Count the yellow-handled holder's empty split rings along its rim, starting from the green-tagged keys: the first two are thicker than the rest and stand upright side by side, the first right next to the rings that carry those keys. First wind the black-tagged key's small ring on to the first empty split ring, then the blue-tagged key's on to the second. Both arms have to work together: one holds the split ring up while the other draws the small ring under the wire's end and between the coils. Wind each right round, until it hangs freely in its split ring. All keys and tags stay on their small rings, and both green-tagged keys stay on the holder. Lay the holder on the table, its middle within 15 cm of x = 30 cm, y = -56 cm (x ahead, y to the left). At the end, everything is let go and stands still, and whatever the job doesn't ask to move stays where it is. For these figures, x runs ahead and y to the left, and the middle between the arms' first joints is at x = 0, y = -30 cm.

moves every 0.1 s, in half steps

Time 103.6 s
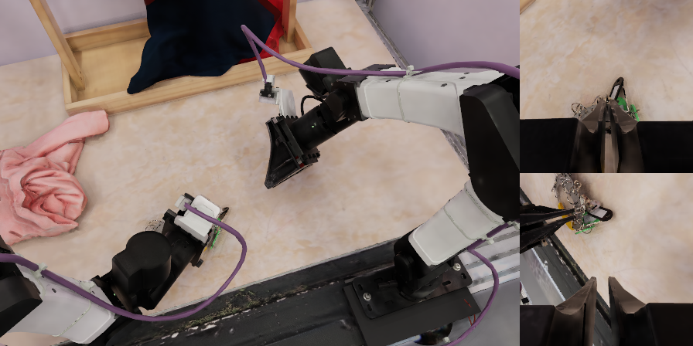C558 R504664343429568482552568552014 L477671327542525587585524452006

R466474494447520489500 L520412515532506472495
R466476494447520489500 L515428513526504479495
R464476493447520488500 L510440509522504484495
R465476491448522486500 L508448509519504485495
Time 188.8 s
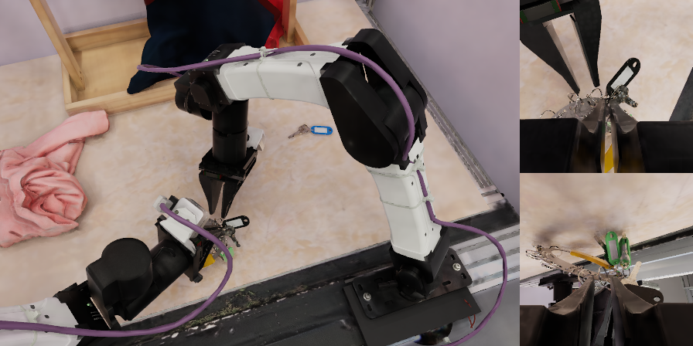C558 R483667329497589454594487469018 L482662316559525577579501439006

hold
hold
hold
hold
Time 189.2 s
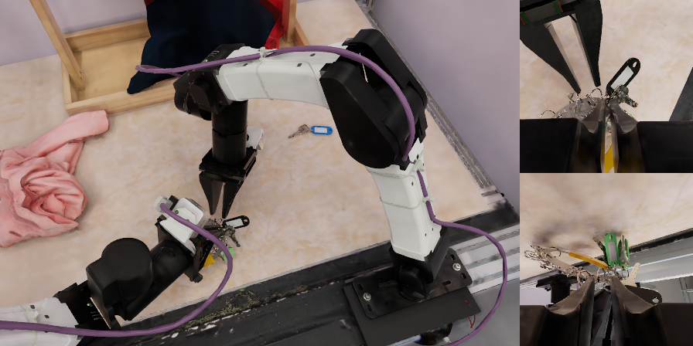C558 R484667329498589455594487470018 L482662316559525577579501439006

R499500496
R497504495
R496506492
R497512491
R496514492
R496514492
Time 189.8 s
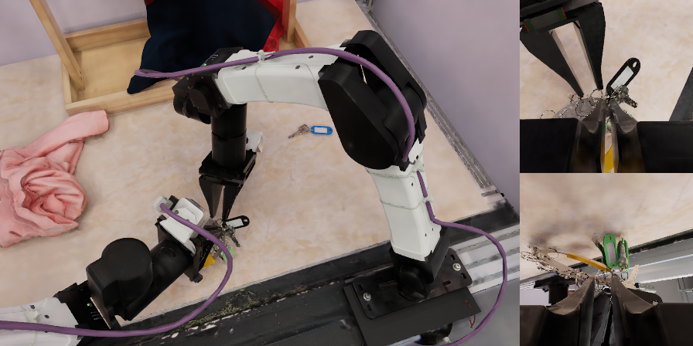C558 R484668328498589454595487471018 L482662316559525577579501439006

R495510496
R497508497
R496506499
R498504499
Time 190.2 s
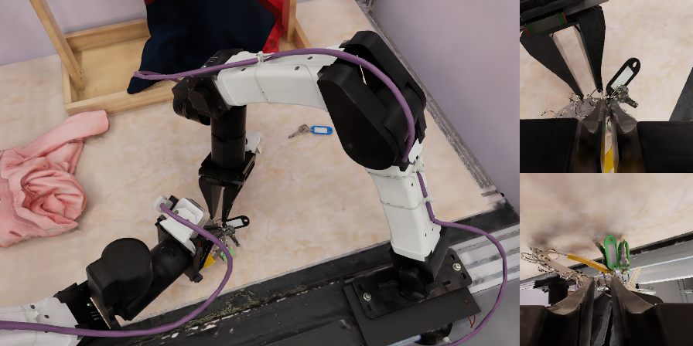C558 R483669328498589455595488471018 L482662316559525577579501439006

R499504497
R499504497
hold
hold
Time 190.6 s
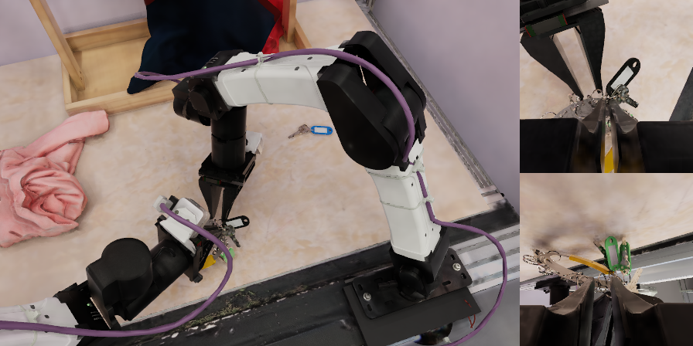C558 R483669328498589455595487470018 L482662316559525577579501439006

hold
hold
hold
R501500496497500501494
R504500495497500501494
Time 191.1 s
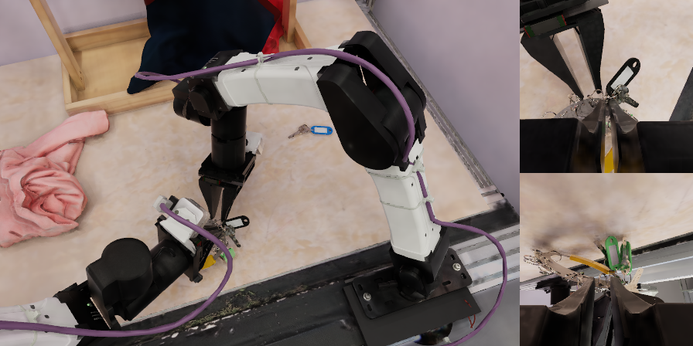C558 R483670327498589454594487470015 L482662316559525577579501439006

R504500493498500499492
R504498495
R504496493
R505496491
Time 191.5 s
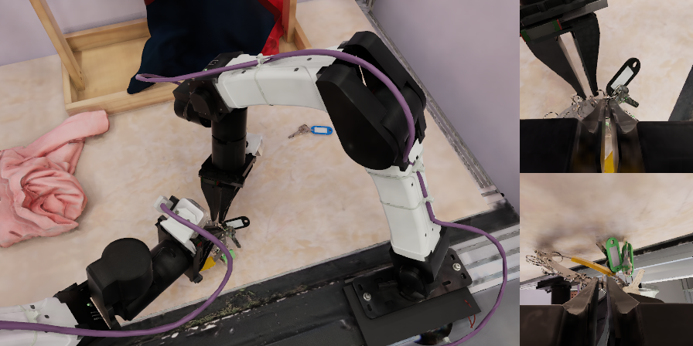C558 R483670327497589454594487469009 L482662316559526576579501438006

R505496491
R504494493
R504494493
R504492493
R506494494
R506494495
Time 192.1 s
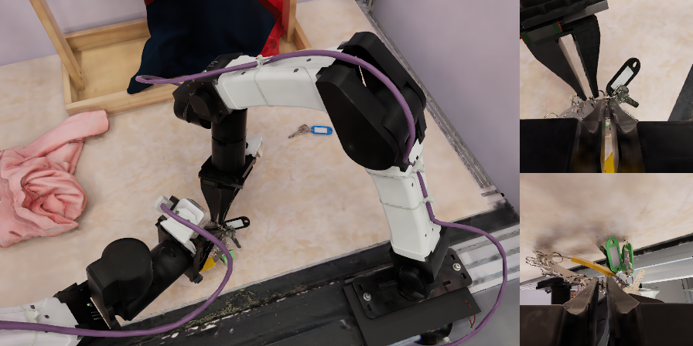C558 R483670327497589454594487469009 L482662316560526576579501438006

R506494495
R505496497
R505496497
R505496497
R505498497 L499498504
R505498497
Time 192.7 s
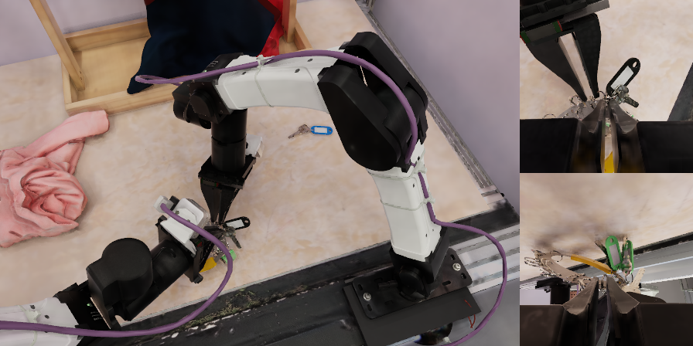C558 R483670326497589454594487470009 L482662316560526576579501438006

R504498499
hold
R498500506
R498500506
R498502506
R498502506
R498502506
R498500506
R498502506
R499500504
R497500503
R497500503
hold
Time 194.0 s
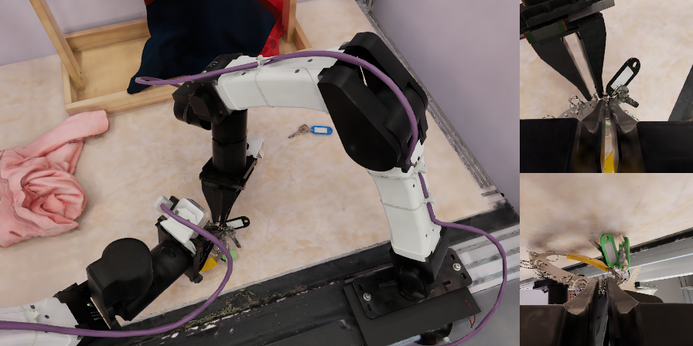C558 R484669325498588453594486470009 L482662316559525576579501438006

R497502503501500503491
R497500501501500503491
R497500501501500503495
R497502501501500503495
R497502501501500503495
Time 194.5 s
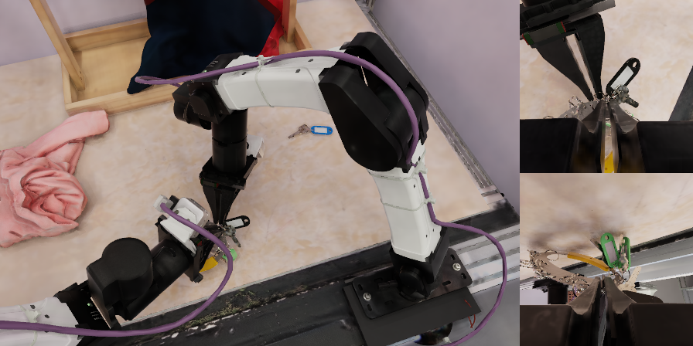C558 R484669326498589454594486470006 L482662316559525577579501439006

hold
hold
hold
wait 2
R499504502490504505495
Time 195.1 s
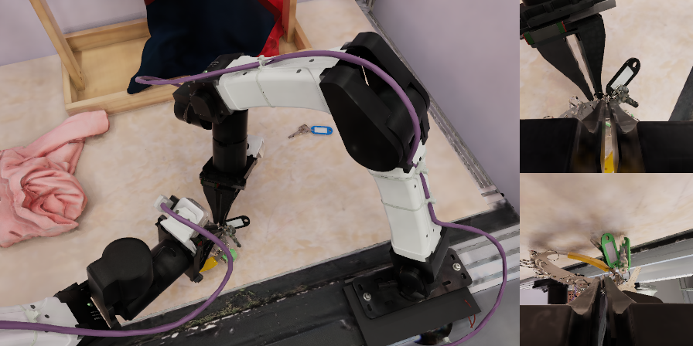C558 R484669326498589454595487470006 L482662316559526576579501439006

R499504504479506508495
R499504502469506513495
R498506499464508516495
R498512493458506514495 L499502497
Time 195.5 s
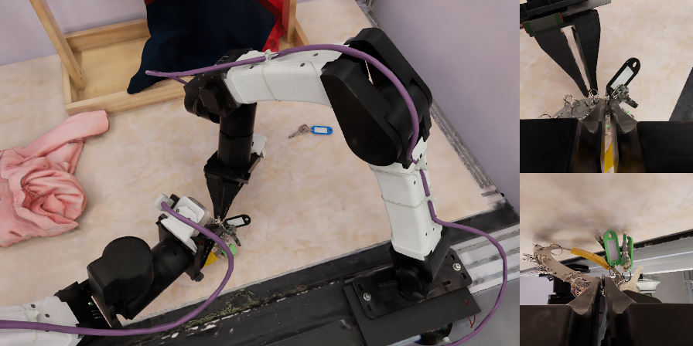C558 R484669328490584447594491468006 L483661316559525577579501439006

R497512484453504515495 L497504497
R495510484453504517495 L497504497
R497506484453506517495 L497504495
R499502485463506511495 L499504496
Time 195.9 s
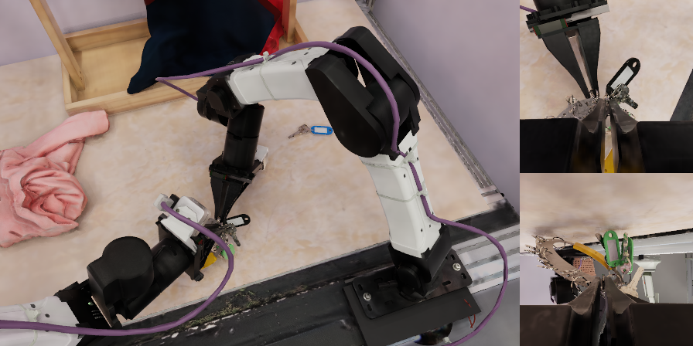C558 R484671327483573434595493468006 L482661317559525577579501439006

R498500487471504506495 L499504496
R498498487479502502495 L497504497
R499498489482502498495 L497504497
R499498489484504499495 L497504497
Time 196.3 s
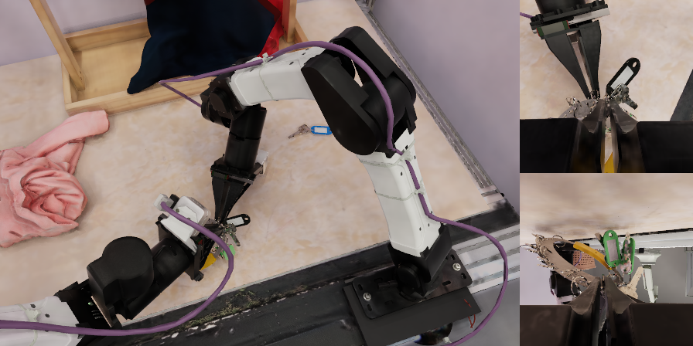C558 R484671327481570431595494468006 L482661317559525577579501439006

R499498491484504497495 L499504496
R501496492486504498495 L499504497
R502496494489502496495
R501492496494502498495
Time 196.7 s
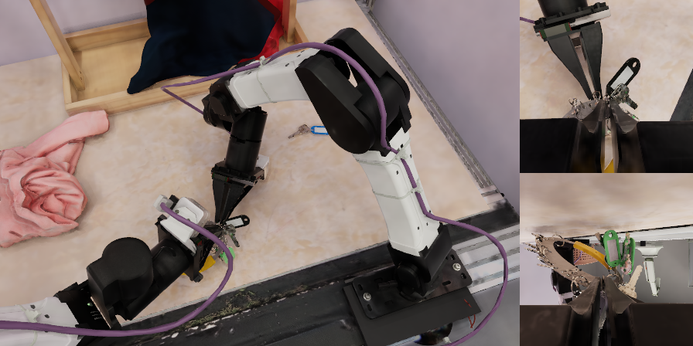C558 R484672326481566427594491468006 L482662316559525577579501439006

R498492499
R497494501
R497494503
R497496503
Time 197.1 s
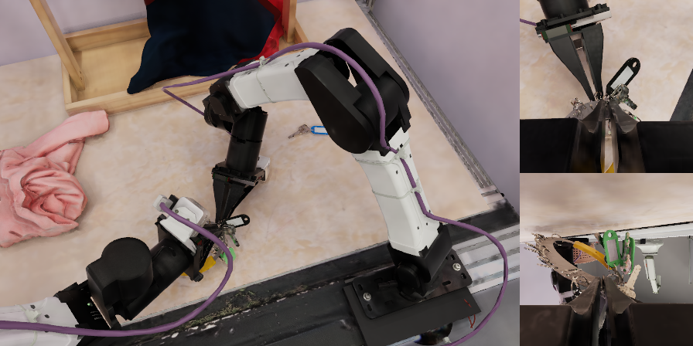C558 R484671325481565427594490468006 L482661316559525577579501439006

R497496503
R497496501 L499504497
R497496501 L499504497
L499504497
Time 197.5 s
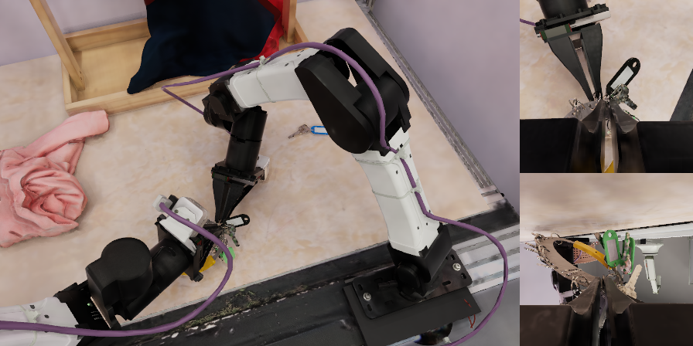C558 R484671326481566427594491467006 L482661316559524577579501439006

L499504497
L499506497
L498506499
L498506499
L498504499
L501504498
L501504498
L501504498
L498504499497500501514
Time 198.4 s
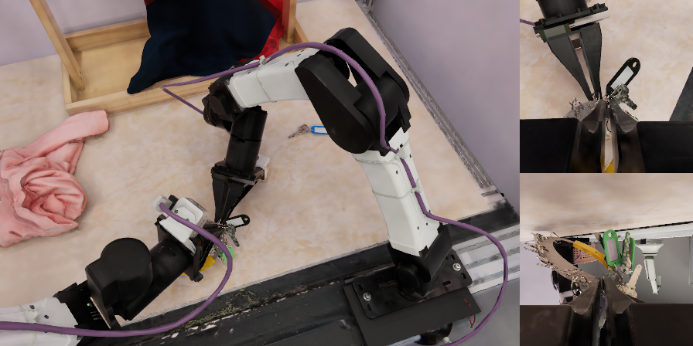C558 R484671326481566427594491467006 L482661316559524577579501439006

L498504499497500501511
L498504499497500501510
hold
hold
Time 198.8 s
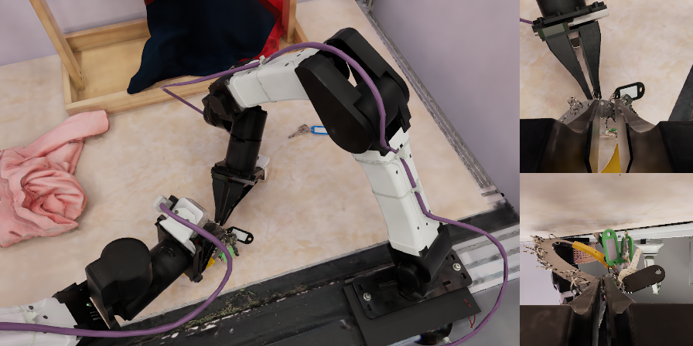C558 R484671326481566427594491467006 L482662316559525576579501438016

hold
L496500492
L491496482
R498498506 L478494485503496497500
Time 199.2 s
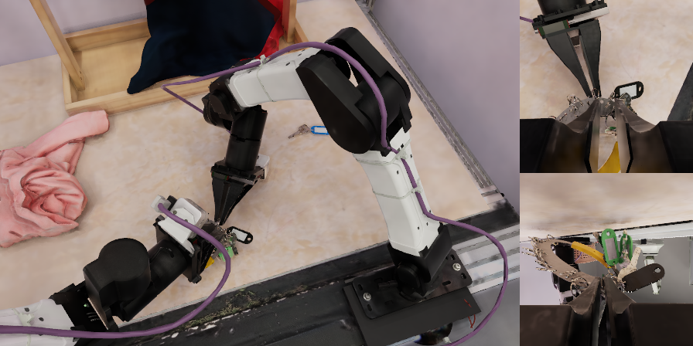C558 R484671326481566427594491467006 L481661315559525576579501438016

R497498510499502502495 L465492491506490495500
R491496520499508502495 L461492511511482493500
R488492530499512502495 L459492531516476490500
R485490539501516504495 L458490546519472487500
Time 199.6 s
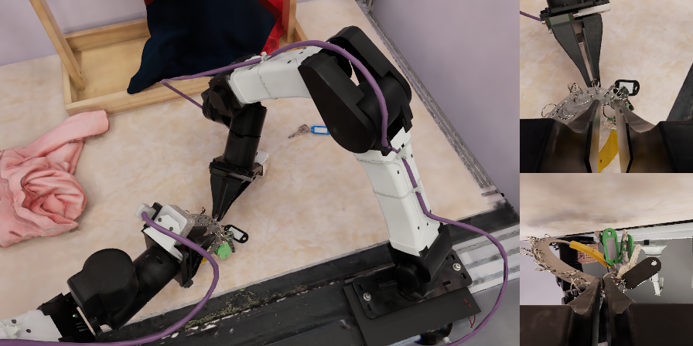C558 R482670328478567429593493465006 L478660315558520579581500441016

R482488543500516506495 L457488551521470488500
R485488535498514506495 L460484546518472489500
R486488525496512505495 L465490537515476492500
R488490519495512503495 L473496533512480495500
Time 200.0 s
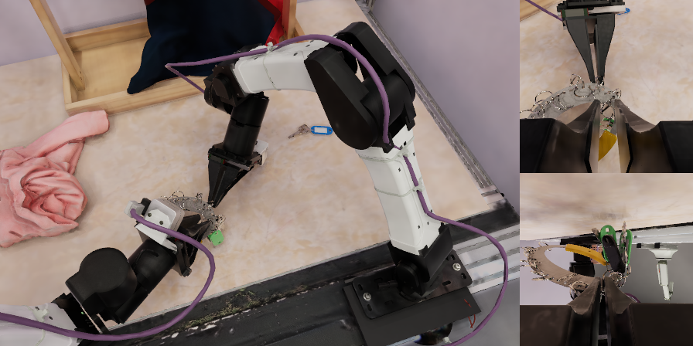C558 R480668334473568432591496459006 L476660320552512584585499447016

R488492517492512504495 L478500531511482497500
R487490515494510505495 L479500527509484497500
R489490509494506505495 L481504526509484499500
R491490503492504504495 L484508524506486502500
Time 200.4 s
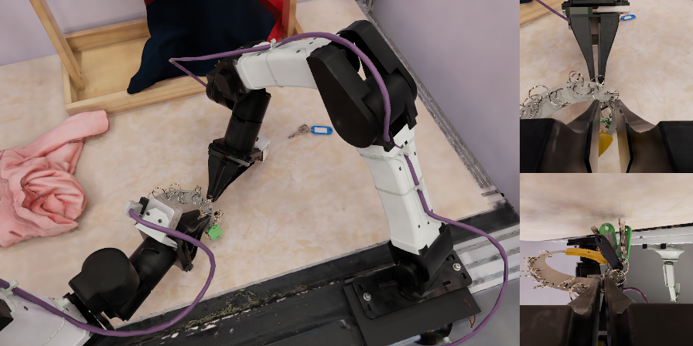C558 R480668336470569434590496456006 L475661322550509586586498450016

R492492499492504504495 L486508523506488502500
R494494498492504504495 L485504520503488503500
R495494496491502503495 L484504518503488503500
R494494494491502503495 L484502516503490505500
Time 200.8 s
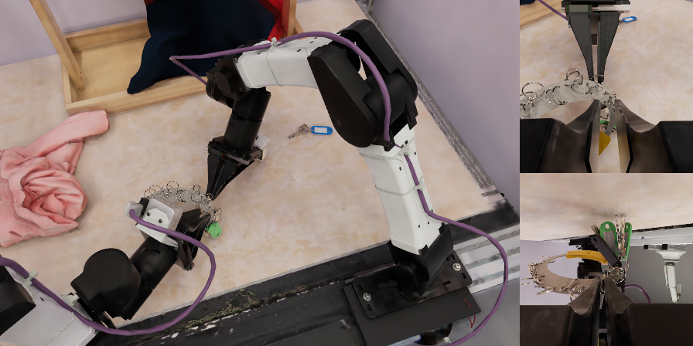C558 R479668337470569434589497455006 L475661323550507586587498450016

R495494494491502503495 L484502516503490505500
R496494492491502503495 L485504514503490505500
R496496492491502501495 L487504515501490504500
R497498491493500502495 L488506511501490504500
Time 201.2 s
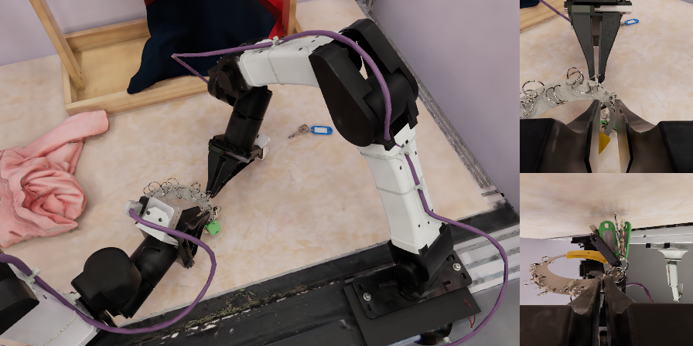C558 R479667338468568434589497454006 L475661324549506587587498451016

R498500493494500500495 L487506508499492504500
R499500491494500500495 L487508507499494504500
R501502490494500498495 L490506505499494504500
R501502490 L492508504499496504500
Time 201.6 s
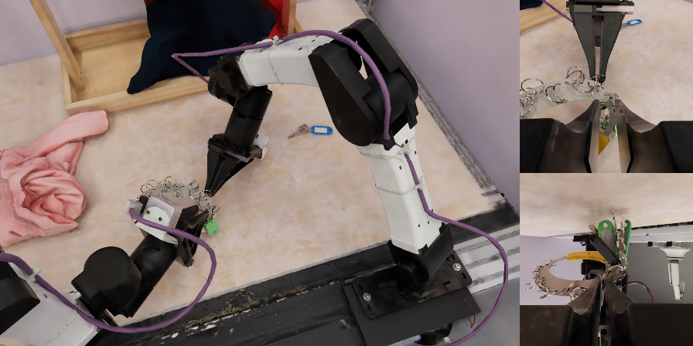C558 R479667338467567434588498453006 L475661324548506588588499452017

R503502490 L492506504
R503502490 L492506504
R503502490 L493506502
R505502491 L493506502
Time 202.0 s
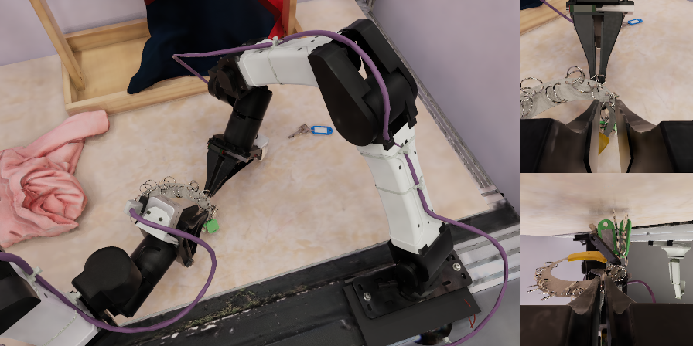C558 R479667338466567434588498453006 L475661324548506588588500452017

R504502493 L493506502
R504502493 L493506502
R504502493 L493506502
R504502493 L493506502
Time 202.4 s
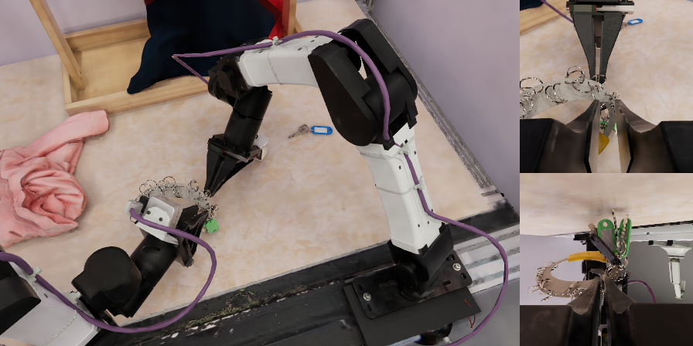C558 R478667338466567433588498453006 L475661324548506588588500452017

R504502493 L495506503
R504502493 L493506502
R504502493 L493506502
R504502493 L493504502
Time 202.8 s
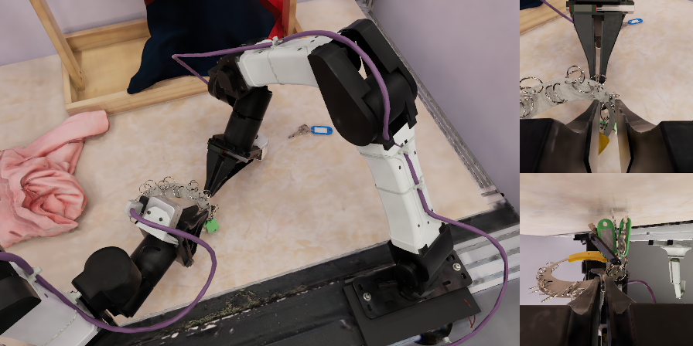C558 R478667338466567433588498453006 L475661324548506588588500452017

R504502493 L495504503
R504502495 L495504503
R504502495 L493504502
R504502495 L493504502
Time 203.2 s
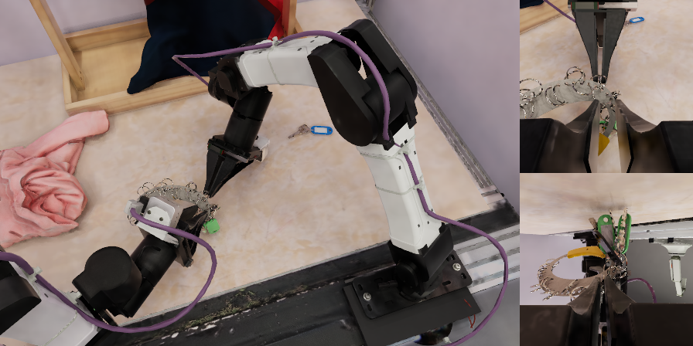C558 R478666336467564431588495453006 L473662325546508589589501454017

R503504497 L496502501
R504518520513498500495 L509490497502504494500
R501522536520500504495 L519480491504508493500
R499524535520500504495 L521480492505510491500
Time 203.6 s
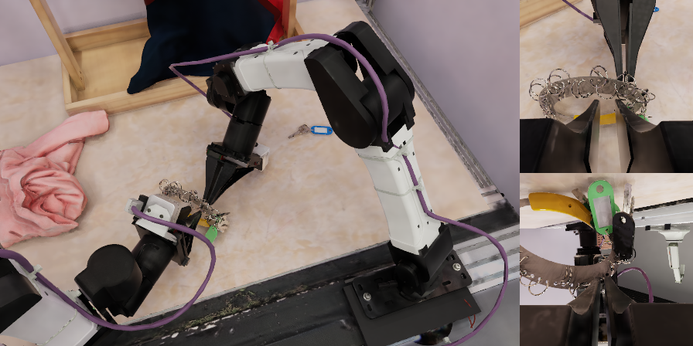C558 R479664332469560427589491455006 L471664326542511590591502458017

R499522531520500504495 L519480493505508491500
R497522530518500502495 L516480495505508491500
R498518527516500503495 L516480495504508493500
R496512518512500502495 L514484496504506493500
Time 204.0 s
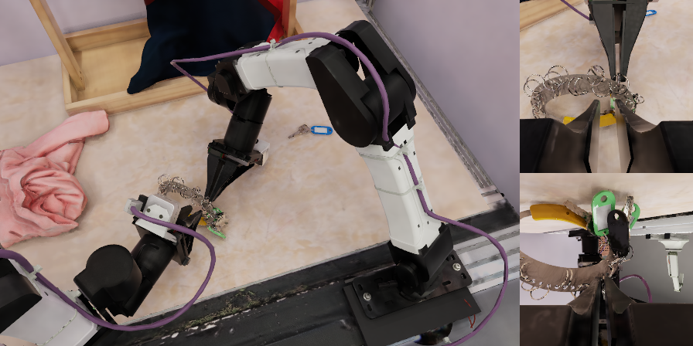C558 R479666335468564431589495454006 L472663326543510590590502457017

R495506509506500502495 L512488495502506494500
R497502503 L507490498
L503496499
hold
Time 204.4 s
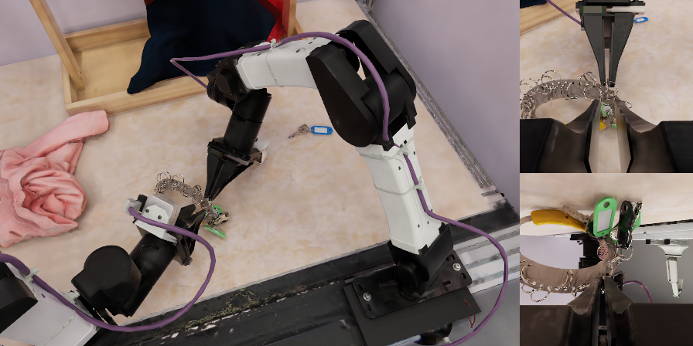C558 R479667336468566432589497454006 L473661325545507589589500454017

L497504501
L497506501
L497506501
L494496492
R501498498500500500495 L491484482
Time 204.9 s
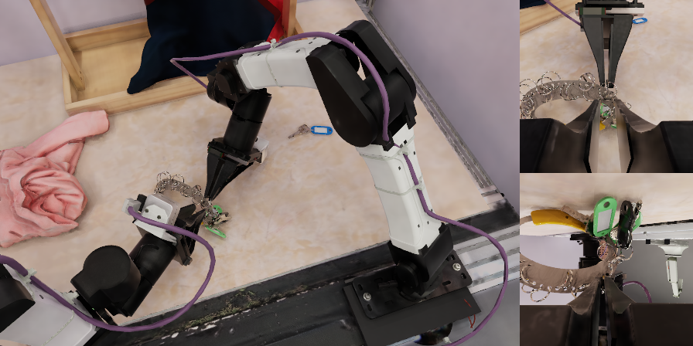C558 R479667336468566432589497454006 L473660325546506589589499454017

R507502498506502500495 L498486480497500503500
R513508498514504502495 L503500478491498508500
R523516499525506502495 L510534482483498514500
R529516503533508502495 L514550488478494518500
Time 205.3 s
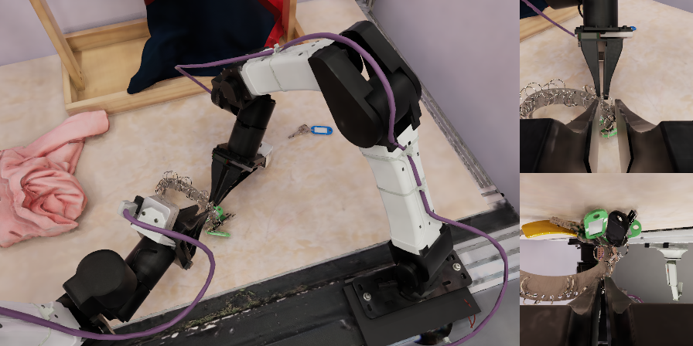C558 R481670334468568434589497454006 L476656321549506587587499451017

R523512507541508503495 L518542495481492515500
R517514512541508503495 L520532498483492514500
R513516512533508502495 L511526499486492510500
R509516511527508500495 L501524503489492509500
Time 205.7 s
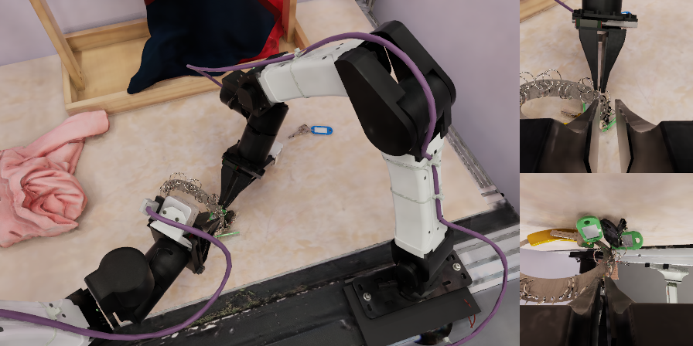C558 R485672334465577446587505451006 L480659320549514586587499451017

R507518511525508500495 L495520503493492508500
R507518511524508497495 L495514503496492507500
R509514511524508497495 L497510503496492505500
R505508510520506498495 L498508506496494505500
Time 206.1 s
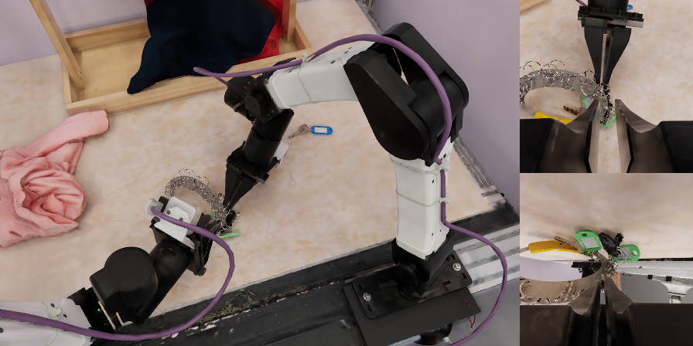C558 R487675335465581453586507449006 L480660320548517586588499452017

R505508506517506499495 L496508505499494504500
R505506504515504499495 L494508505499494504500
R504504499513502498495 L494506505499494504500
R503500499511502499495 L494506505499494504500
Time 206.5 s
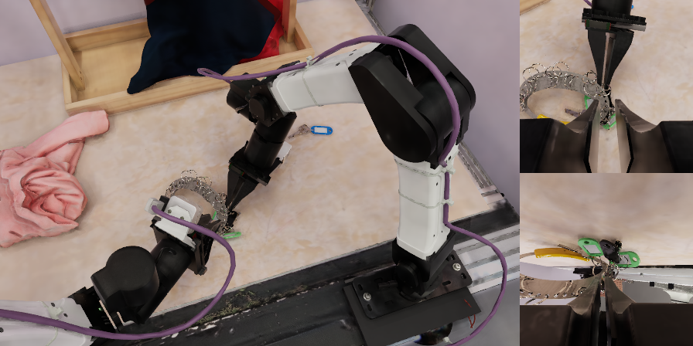C558 R487676336465583457585508447006 L480661320547517587588499452017

R500498500510500501495 L496506505499494504500
R499496497508500501495 L497506503
R499496496508500501495 L497506501
R499496496508500501495 L498506499
